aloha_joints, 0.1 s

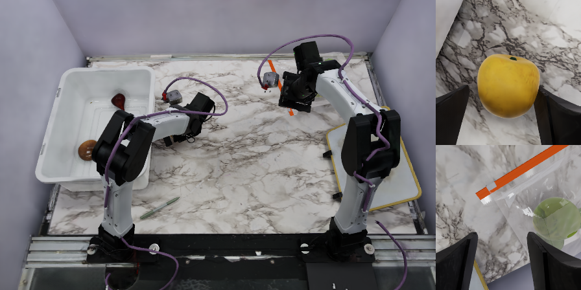R joints 12 110 92 -47 -3 -69, 450 -234 134, 40 15 -91, 91 -18 37, 59. L joints -32 116 72 -30 -40 -53, 387 176 28, 53 44 -72, 52 -85 -14, 74. Camera -195 16 970, 50 2 -87, 0 -100 -2
[-0.550, 2.017, 1.258, -0.517, -0.705, -0.934, 0.81, 0.208, 1.916, 1.610, -0.814, -0.052, -1.204, 0.65]

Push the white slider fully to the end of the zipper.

[-0.550, 2.017, 1.258, -0.517, -0.705, -0.934, 0.82, 0.251, 2.070, 1.721, -0.897, 0.010, -1.473, 0.62]
